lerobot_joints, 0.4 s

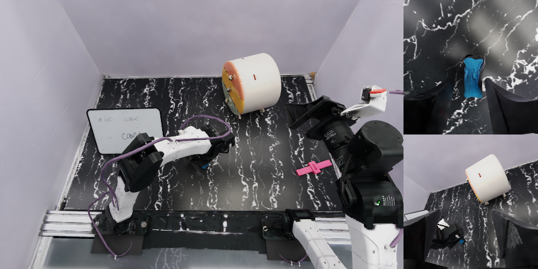R joints 4 41 71 -36 -5 29, 236 -250 419, 98 16 -10, 9 -88 -46, 87. L joints -55 120 90 -67 -29 -101, 255 30 35, 34 36 -87, 70 -72 -2, 53. Camera -101 -6 865, 50 3 -87, 3 -100 -2
{"right_j1.pos": 3.6, "right_j2.pos": 41.2, "right_j3.pos": 71.3, "right_j4.pos": -36.2, "right_j5.pos": -5.5, "right_j6.pos": 28.9, "right_grip.pos": 100, "left_j1.pos": -54.8, "left_j2.pos": 120.4, "left_j3.pos": 89.8, "left_j4.pos": -67.0, "left_j5.pos": -29.4, "left_j6.pos": -100.9, "left_grip.pos": 60}

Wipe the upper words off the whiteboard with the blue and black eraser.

{"right_j1.pos": 3.6, "right_j2.pos": 41.2, "right_j3.pos": 71.3, "right_j4.pos": -36.2, "right_j5.pos": -5.5, "right_j6.pos": 28.9, "right_grip.pos": 100, "left_j1.pos": -54.7, "left_j2.pos": 121.3, "left_j3.pos": 88.8, "left_j4.pos": -64.4, "left_j5.pos": -29.2, "left_j6.pos": -101.4, "left_grip.pos": 61}
